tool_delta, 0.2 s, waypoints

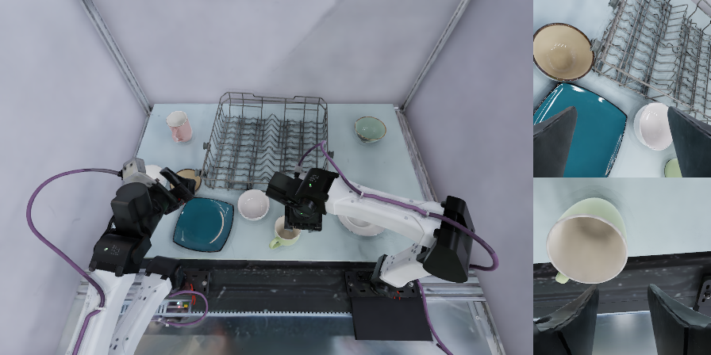R 82 708 253, 3 97 24, 100 -1 -8, 44. L -256 625 338, 4 42 91, 85 -49 19, 83. Camera 855, -2 86 51, 100 2 0

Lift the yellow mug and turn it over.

R500501529500501500499 L500500500
